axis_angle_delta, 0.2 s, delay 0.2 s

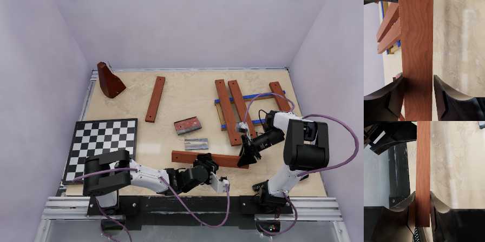R 159 -211 86, -24 84 -48, 79 -11 -60, 20. L 165 -89 83, 55 -70 -46, -61 5 -79, 46. Camera -159 -1 963, 51 2 -86, 0 -100 -3

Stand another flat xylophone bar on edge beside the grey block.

right position: 0.1 -0.2 -0.2; rotation: -0.85 -0.26 0.46 0.9; gripper: 0.0
left position: -0.3 0.5 0.1; rotation: 0.84 0.32 0.43 0.9; gripper: 7.6
